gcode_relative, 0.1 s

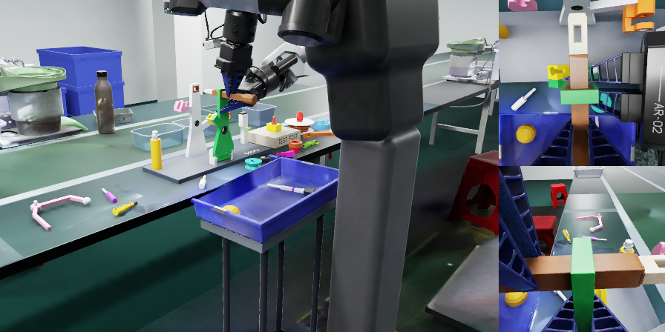R 405 77 178, -2 97 -25, 100 2 0, 12. L 374 65 229, 27 -1 -96, 2 -100 2, 16. Camera -569 1004 473, 64 -69 -33, -73 -68 1

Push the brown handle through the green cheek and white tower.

T1 G91 G1 X0.0 Y0.0 Z0.0 A0.0 B0.0 C0.0 S0.0
T2 G91 G1 X-0.5 Y0.0 Z0.2 A0.0 B0.0 C0.0 S0.0
